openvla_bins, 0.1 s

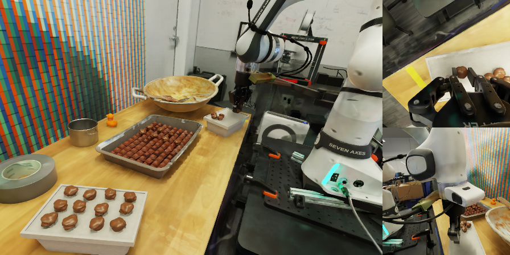R 207 -82 942, -10 90 43, -77 20 -60, 24. Camera 417, 11 -89 -44

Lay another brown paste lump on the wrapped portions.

128 128 128 128 128 128 72
